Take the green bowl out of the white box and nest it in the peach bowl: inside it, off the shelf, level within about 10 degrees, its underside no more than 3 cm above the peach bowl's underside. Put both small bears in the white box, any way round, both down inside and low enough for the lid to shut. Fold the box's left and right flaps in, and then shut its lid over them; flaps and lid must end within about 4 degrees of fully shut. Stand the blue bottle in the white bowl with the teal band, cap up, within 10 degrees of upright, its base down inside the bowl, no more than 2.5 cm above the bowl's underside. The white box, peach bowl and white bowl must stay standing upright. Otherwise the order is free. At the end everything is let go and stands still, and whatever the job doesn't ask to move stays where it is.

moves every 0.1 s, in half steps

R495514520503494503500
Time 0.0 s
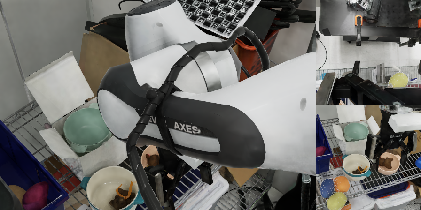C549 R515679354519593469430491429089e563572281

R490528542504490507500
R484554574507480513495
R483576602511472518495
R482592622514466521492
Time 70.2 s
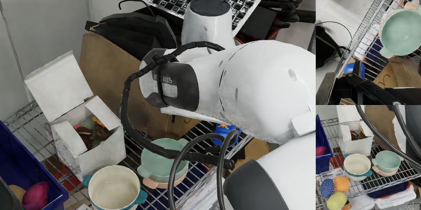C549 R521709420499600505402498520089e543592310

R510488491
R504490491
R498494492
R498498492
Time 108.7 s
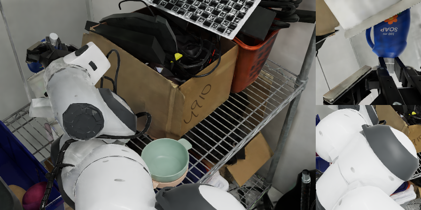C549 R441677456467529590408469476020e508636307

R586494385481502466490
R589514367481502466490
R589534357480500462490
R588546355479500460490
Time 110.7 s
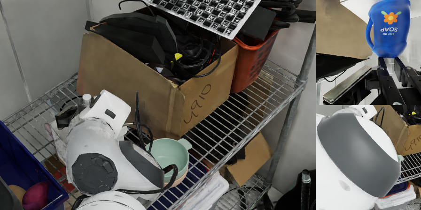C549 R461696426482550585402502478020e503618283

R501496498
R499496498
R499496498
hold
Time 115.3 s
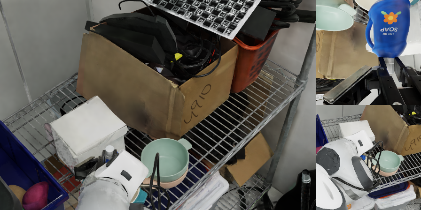C549 R474711401494556583400502492020e499620261

R503500497
R503500497
R505500497
R504516499
R501530502
R499544502
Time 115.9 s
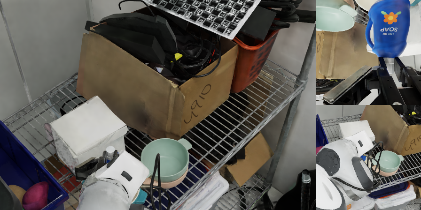C549 R475712401495556583400502492020e499621261

R499556502
R498560507
R494558510
R491556515
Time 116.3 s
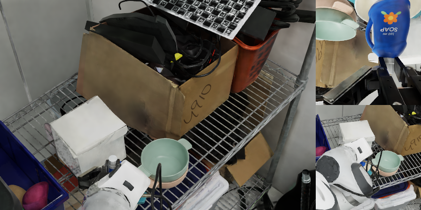C549 R476718399495556582400503493020e497625262

R489554515
R489554515
R491556513
R492554510
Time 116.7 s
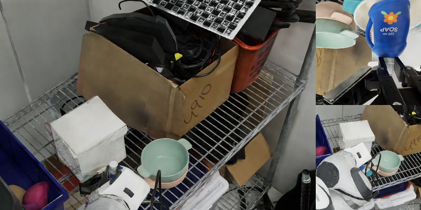C549 R476724400496556583400503493020e496630263

R494554508
R494542508
R492530510
R492520510499500502536
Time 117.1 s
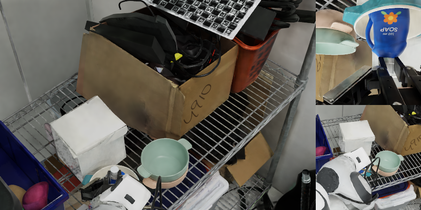C549 R476728399496556583400503493020e495633263

R492514510499500502536
R492512510499500502535
R494514510499500502526
R496514507498500501517
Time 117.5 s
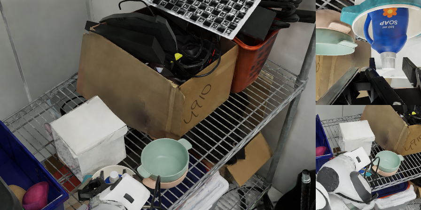C549 R475729400495556583400502493051e495634264

R497512505498500501508
R497508503
hold
hold
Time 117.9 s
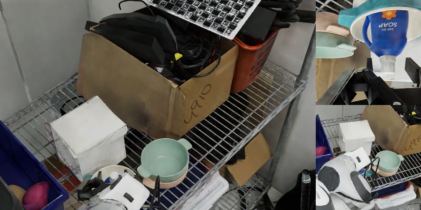C549 R475730401495556582400501493055e494634265

hold
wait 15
R504498499
R506480482
R507464465
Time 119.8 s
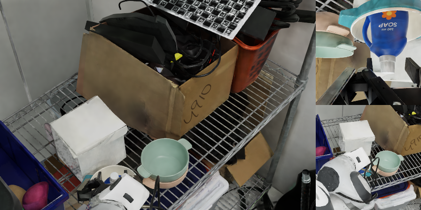C549 R475730400495556583400502493055e495634264

R507436447
R506414434
R506390443
R509378456494502502500
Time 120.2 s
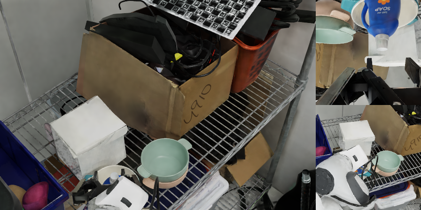C549 R474718394494553585400503491055e496628255

R511394470492504500500
R511416479490504501500
R510454483490502501500
R507480486490502501500
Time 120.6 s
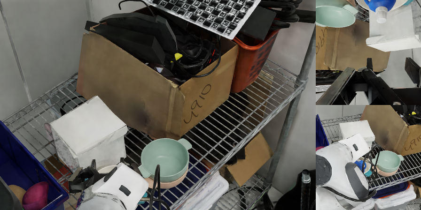C549 R475705392495553584400502492055e501618250

R506496490492502500500
R502500493492502500500
R499500496494500500500
R499498496494500500500
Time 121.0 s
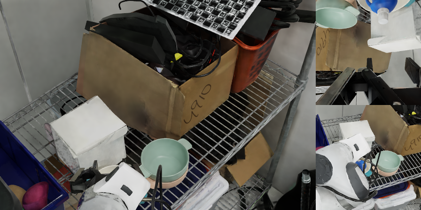C549 R476705391495554584400502493055e501617250

R497498497
R497498497
R498498499
hold
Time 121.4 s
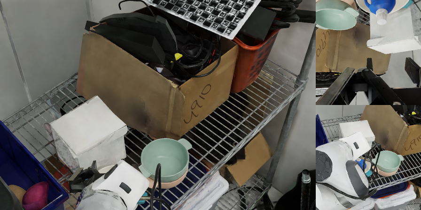C549 R475704391495556582400502493055e502615250

hold
hold
hold
hold
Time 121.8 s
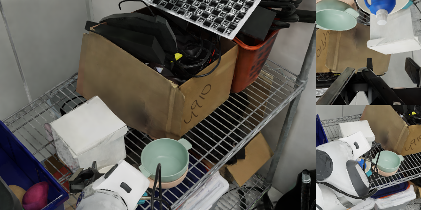C549 R475704390495557582400502493055e503614251

hold
hold
hold
hold
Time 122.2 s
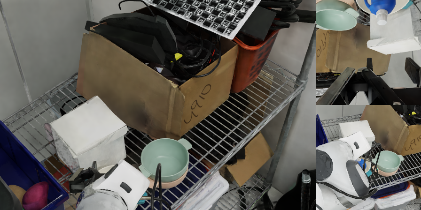C549 R475704390495557582400502493055e503614251

hold
hold
hold
hold
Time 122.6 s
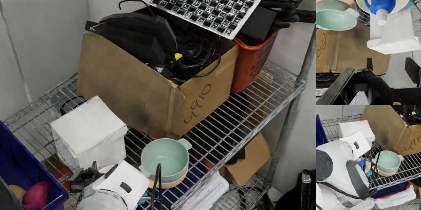C549 R475704390495557582400502493055e503614251

hold
hold
hold
hold
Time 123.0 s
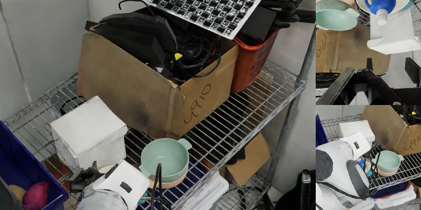C549 R476704391495557582400502493055e503614251

done
